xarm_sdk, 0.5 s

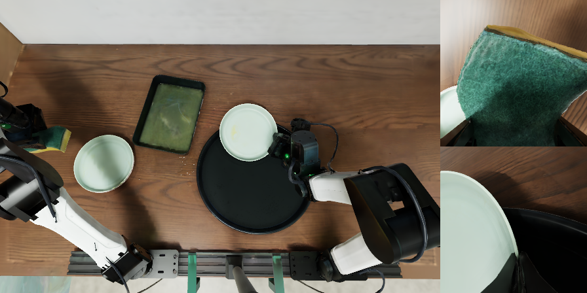R 374 -137 32, 76 23 -60, -7 -90 -43, 3. L 323 535 132, -3 -2 -100, 98 21 -4, 53. Camera 63 36 789, 34 1 -94, 1 -100 0
right.set_servo_cartesian([374.5, -137.4, 32.2, -144.3, -41.9, -30.3])
right.set_gripper_position(30)
left.set_servo_cartesian([322.7, 535.0, 132.5, -177.9, 0.5, 102.4])
left.set_gripper_position(470)

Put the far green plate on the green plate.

right.set_servo_cartesian([373.2, -132.9, 92.2, -153.4, -34.5, -24.4])
right.set_gripper_position(0)
left.set_gripper_position(374)
